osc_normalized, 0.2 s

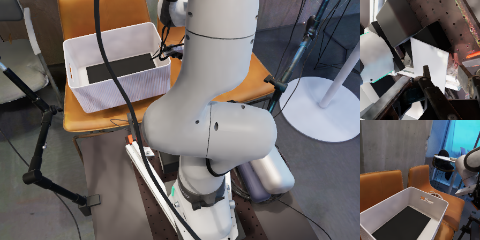R 290 -92 184, -72 19 -67, 52 -49 -70, 43. Camera -288 136 940, 56 -15 -81, -27 -96 0

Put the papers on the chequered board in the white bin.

[-0.052, -0.026, -0.057, -0.004, 0.002, -0.003, 0.01]
